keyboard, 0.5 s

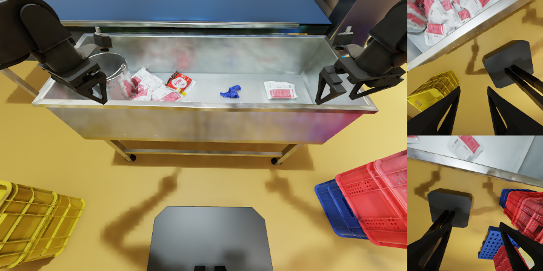R 328 286 271, 1 100 0, 99 -1 17, 90. L -271 282 277, 0 100 1, 86 0 -51, 50. Base. Camera 682, -1 87 50, 100 1 0

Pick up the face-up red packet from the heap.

R> x1 L> x1 B 24 -1 -0.1
